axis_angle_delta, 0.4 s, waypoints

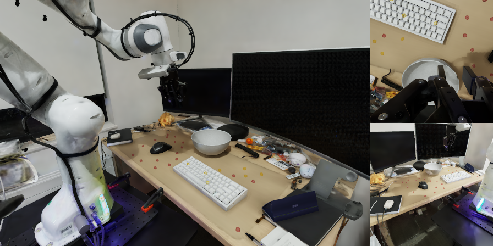R 388 -81 309, 19 -11 -98, -2 99 -11, 31. Camera -217 -560 503, 76 56 -34, 58 -81 -4

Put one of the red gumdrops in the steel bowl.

position: 11.1 12.1 -9.5; rotation: 0.48 0.85 -0.19 6.1; gripper: 3.2
